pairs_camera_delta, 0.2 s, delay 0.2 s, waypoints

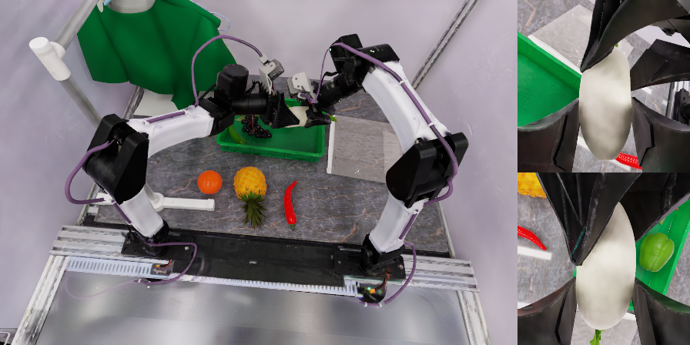R 129 -160 776, -68 31 67, -19 -95 25, 54. L 90 -159 769, 95 -10 31, 31 55 -77, 49. Camera 837, 2 -49 -87

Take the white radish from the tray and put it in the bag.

R: position x=+0 y=+0 z=+0 rotation rx=+0.0 ry=-0.2 rz=-0.4 grip=+21 | L: position x=+0 y=+2 z=-1 rotation rx=-0.3 ry=-0.1 rz=+0.0 grip=-43
